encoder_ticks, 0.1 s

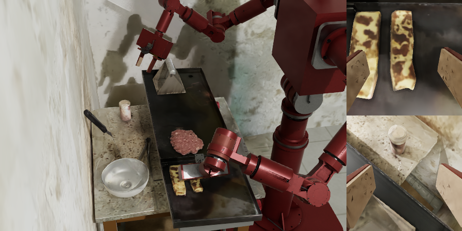R joints 143 -73 -96 -78 37 98 -32, 570 -290 196, 48 31 -82, 65 -76 9, 54. L joints 41 67 -60 -75 -76 93 61, 458 308 146, 0 -64 -77, -100 0 0, 60. Camera 685 1262 1143, -12 -78 -61, -99 15 0
3675,1213,951,1163,2464,3159,1687,54,2511,2811,1363,1199,1178,3106,2740,60

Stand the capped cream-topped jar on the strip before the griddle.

3710,1119,949,1309,2325,3080,1818,54,2511,2811,1363,1199,1178,3106,2740,60
